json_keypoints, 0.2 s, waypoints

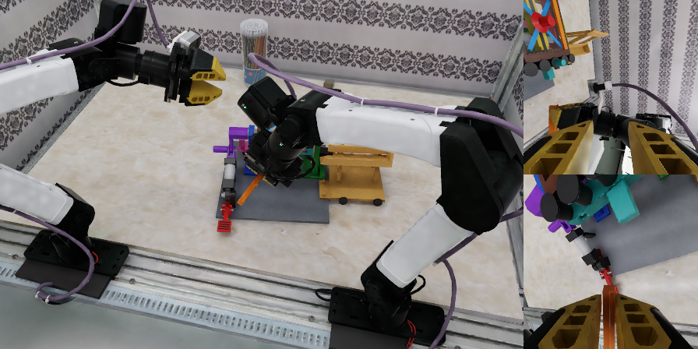R 171 -39 148, 35 35 -87, -23 -87 -44, 10. L 216 53 308, 20 -94 -27, -5 -29 96, 31. Camera -433 -181 755, 69 17 -70, 23 -97 -1
{"right": {"points": [128.8, -81.4, 252.0, 174.3, -26.0, 154.6, 167.4, -52.2, 141.2]}, "left": {"points": [191.5, 166.2, 340.1, 214.3, 45.9, 332.2, 217.0, 60.5, 283.3]}}

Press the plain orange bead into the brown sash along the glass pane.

{"right": {"points": [142.1, -87.1, 277.3, 197.5, -11.1, 202.1, 193.0, -24.5, 188.0]}, "left": {"points": [191.1, 166.4, 340.2, 214.0, 46.3, 332.1, 216.8, 60.6, 283.9]}}
